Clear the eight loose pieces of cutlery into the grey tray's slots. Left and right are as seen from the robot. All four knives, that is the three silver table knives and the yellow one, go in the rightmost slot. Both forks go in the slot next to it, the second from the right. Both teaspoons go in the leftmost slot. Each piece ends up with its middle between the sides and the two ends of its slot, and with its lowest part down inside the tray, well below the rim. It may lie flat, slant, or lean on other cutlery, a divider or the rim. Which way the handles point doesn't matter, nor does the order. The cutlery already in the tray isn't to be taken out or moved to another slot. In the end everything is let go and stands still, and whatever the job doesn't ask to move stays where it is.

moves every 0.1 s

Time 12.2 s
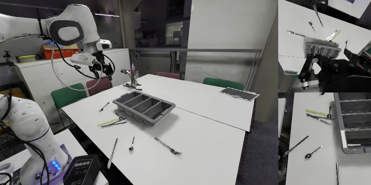C525 R448556409504596526412491546087e346502324

R500511497500500500460
R500523493500500500460
R501545486499499500460
R502563480499499499462
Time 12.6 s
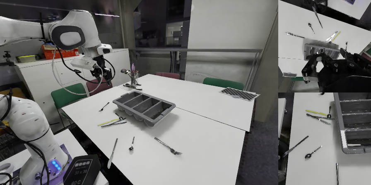C525 R447560408503597526412490546063e346502324

R503579473494494498472
R501587470489490497482
R501590470485485497492
R502592471483482498500
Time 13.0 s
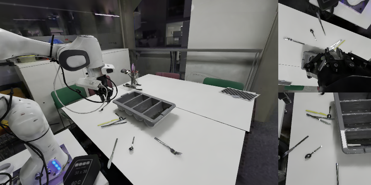C525 R446588399501599514408495539034e347501326

R504593472485479498500
R506593472487478499500
R506594472492479499500
R506594472495480499500
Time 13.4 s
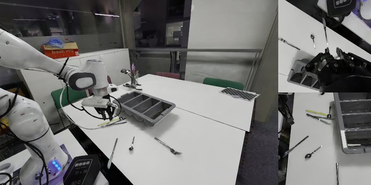C525 R446615392500600502402499521034e357495334

R506591473497484499500
R505587475498487500500
R506577479498491500500
R507568483498494500500
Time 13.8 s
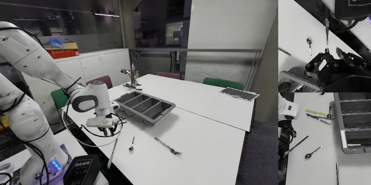C525 R445637386500600502401499510034e371492345

R507555488498496499500
R508545491498497499500
R508534493498498498500
R508526494498498498500
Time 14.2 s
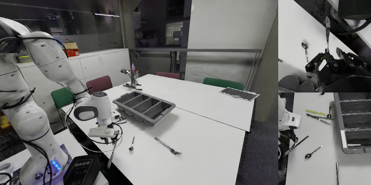C525 R445651384498600502400498509034e386492362

R510515495498498498500
R510508497499498498500
R510502499
R509500501
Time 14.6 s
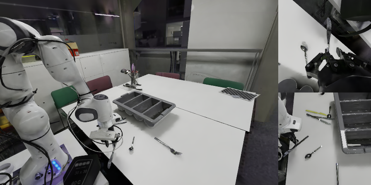C525 R445656383498600500400498508034e390494369

R508499501
R507499502
R506499501
R504500500
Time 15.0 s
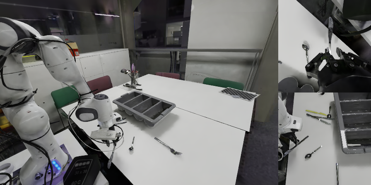C525 R447655383500600500400500507034e390494370

R502500499
hold
hold
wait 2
R500502500
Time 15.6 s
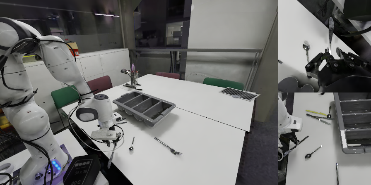C525 R447655383500600500400500507034e391495371

R501505501
R501506501
R502508501
R502510500
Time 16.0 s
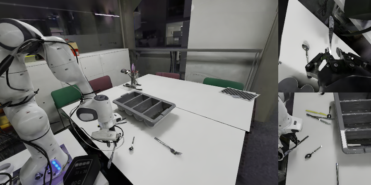C525 R447657384500600501400500507034e392495373

R502508500
R503509499
R503509500
R503508500
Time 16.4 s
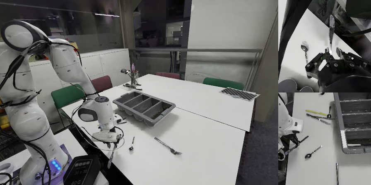C525 R447659384500600501400500507034e394497376

R503509500
R502509500
R502509500
R502510500
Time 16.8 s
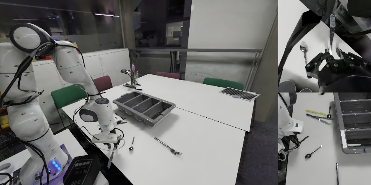C525 R447661384500600500400500507034e397498378

R502510500
R503509500
R503509500
R503508500
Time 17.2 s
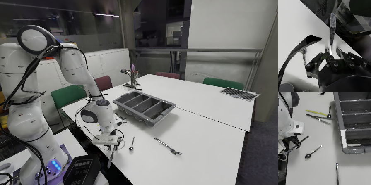C525 R447664383500600500400500507034e400500380

R503508501
R503508501
R502509501
R500500500
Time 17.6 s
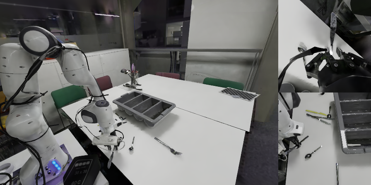C525 R447665383501600501400501507035e401500380

R500500500500500500500
R500499500
hold
R500498500500500500465
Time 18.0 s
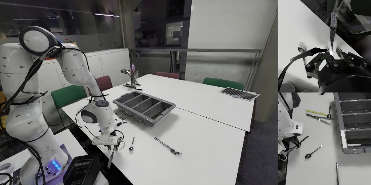C525 R447665383501600501400501507033e401500380

R500497500500500500465
R499498500500500500469
R498496499500500500479
R498496499500500500489
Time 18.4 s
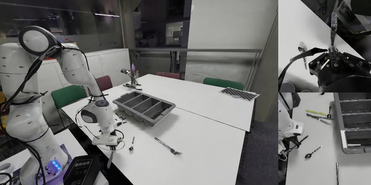C525 R447664384501600501400501507009e401500380

R498495499500500500490
R498495499500500500491
R498496500500500500491
R498496500
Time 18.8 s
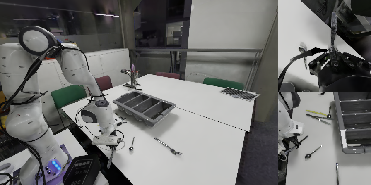C525 R448664383501600501400501507009e401500380

R497496500
R497496501
R497496501
R497496502
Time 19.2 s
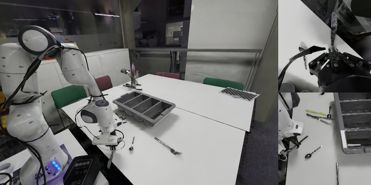C525 R448664383501600501400501506009e400500380

R498497502
R498498501
hold
hold
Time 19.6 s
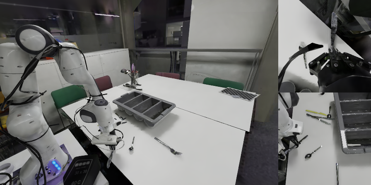C525 R447663383502600501400501507009e399499379

hold
hold
hold
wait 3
R504494502
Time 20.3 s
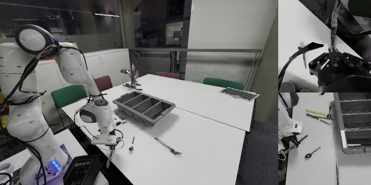C525 R447663383501600501400501507009e399499379

R507487505
R511480509
R513475514
R515472519
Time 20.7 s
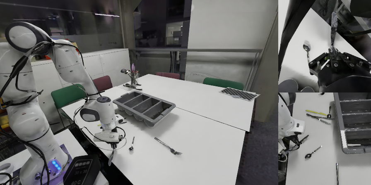C525 R450659384501600500400500506009e395497376

R518470522
R528463530
R538456536
R549450544
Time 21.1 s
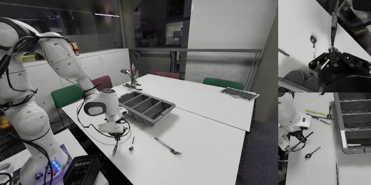C525 R458649392500600501400500507009e390494370

R557447549
R563449553500503500491
R566452555499505500491
R568461559498513499491
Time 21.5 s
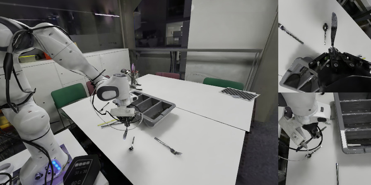C525 R474632405501600504401501511009e389494369

R570471564498520499491
R572486569499528499491
R575499572499532500491
R577512574499535500491
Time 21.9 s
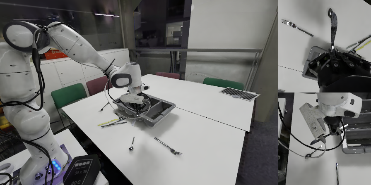C525 R494622421503600506408501538009e395498380

R579521575499535500491
R576526572499531500491
R573528569499526501491
R565525562499518501491
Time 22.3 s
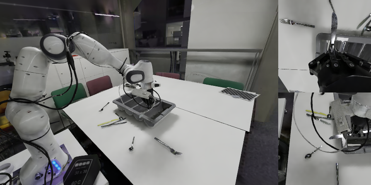C525 R513624437505600505424501565009e407511396

R558521557500511501491
R546518548500506501491
R536515542
R523514533
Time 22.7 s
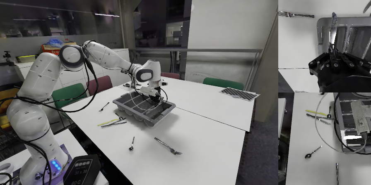C525 R525625445506600503430502571009e415522403

R513513526
R506513522
R502513519
R500512518
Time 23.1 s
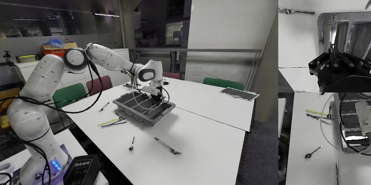C525 R529626448506600503430502571009e418526404

R499512518
R499511515
R500509510
R501505504
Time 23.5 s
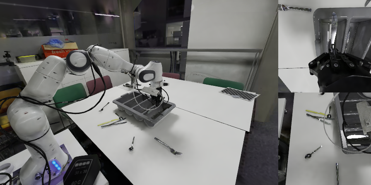C525 R528629452505600504429501571009e419529405

hold
R501497498
R500496498
R498497499
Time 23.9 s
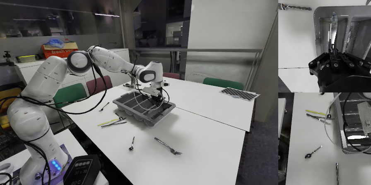C525 R529629452505600504430501571009e420530406

R497498500
R497499500
R497499500
R497499500
R497499500
R497499499
R497499499
R497499499
R497499499
R498500498
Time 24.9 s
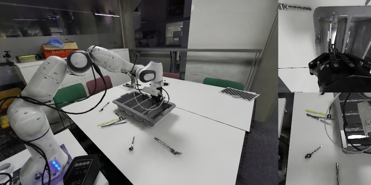C525 R529629452505600504430500571009e420529405

R498500498
R499501498
hold
R505506506
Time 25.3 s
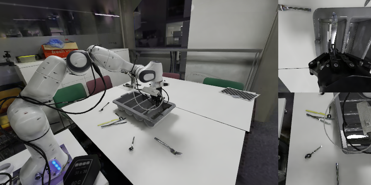C525 R528629452504600504430500571009e419529405

R509512512501499498490
R512525516503499496490
R516537517504499494490
R517547514506499492490
